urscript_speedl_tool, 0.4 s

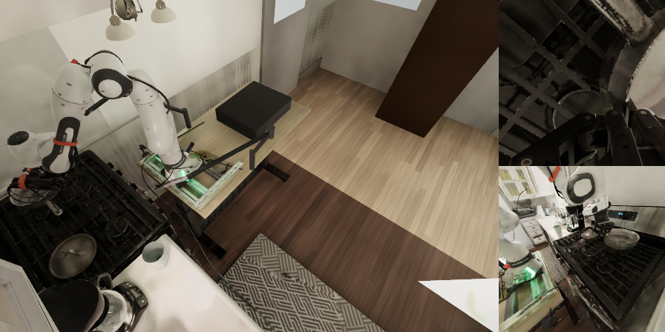R -924 959 610, -22 97 -2, -97 -22 -6, 6. Camera 1116, 0 79 61, 100 0 0

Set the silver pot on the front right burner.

speedl(in_tool([-0.170, -0.124, -0.030, 0.00, 0.04, -0.14]), a=5)
rq_move(255)
